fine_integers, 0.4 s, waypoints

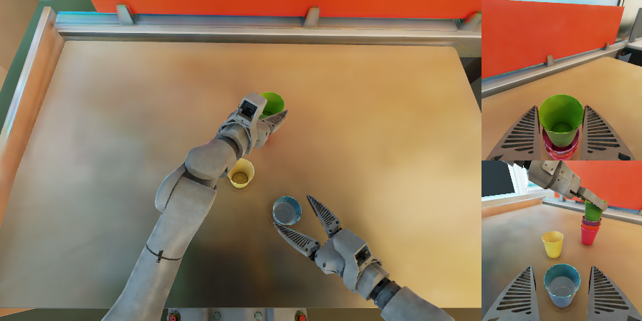R 469 -132 125, 68 53 -50, 61 -79 0, 103. L 749 -72 181, 74 -45 -50, -53 -85 -1, 84. Base. Camera 352 23 803, 36 -3 -93, 0 -100 3
46876,-13239,12524,-23403,-8020,-13447,10252,74878,-7193,18063,24096,-7010,14065,8403,0,0,0

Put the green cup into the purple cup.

46869,-13231,12475,-23419,-7871,-13559,10360,74878,-7193,16863,24270,-7045,13968,7028,-12,1,-5
